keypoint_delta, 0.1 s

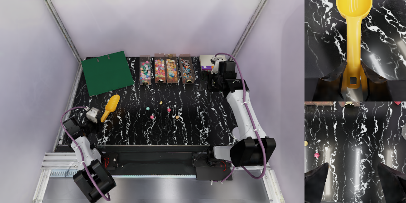R 285 718 510, -9 72 69, 100 8 5, 87. L -307 893 381, 38 50 78, 90 -1 -44, 22. Camera 956, -1 86 50, 100 1 0

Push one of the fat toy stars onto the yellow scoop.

R465510505537518494497513474 L525475509496527477537529461
